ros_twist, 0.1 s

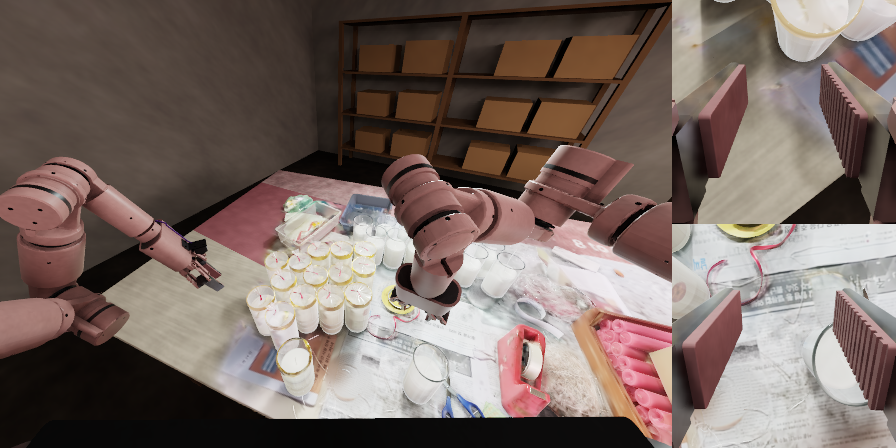R 334 -170 266, 36 -21 -91, -51 -86 0, 43. L 432 302 249, 18 -30 -94, -86 -50 -1, 35. Base. Camera 53 2 703, 80 0 -60, 0 -100 0

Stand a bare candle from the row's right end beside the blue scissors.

finished: true
